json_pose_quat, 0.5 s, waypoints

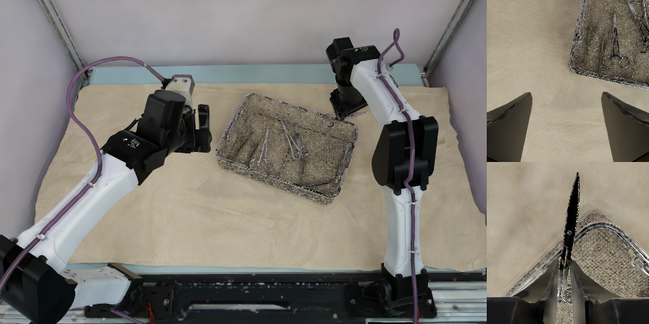R 478 -236 101, 23 -33 -92, -93 -36 -11, 11. L 325 151 225, 77 -22 -60, -17 -98 13, 69. Camera -174 27 934, 52 1 -86, 0 -100 -1
{"right": {"position": [0.478, -0.236, 0.101], "rotation": [0.069, 0.800, -0.564, 0.194], "gripper": 0.011}, "left": {"position": [0.325, 0.151, 0.225], "rotation": [0.099, 0.894, -0.049, 0.435], "gripper": 0.069}}

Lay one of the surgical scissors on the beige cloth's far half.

{"right": {"position": [0.500, -0.332, 0.118], "rotation": [0.036, 0.929, -0.300, 0.216], "gripper": 0.000}, "left": {"position": [0.363, 0.106, 0.189], "rotation": [0.053, 0.926, -0.138, 0.347], "gripper": 0.056}}
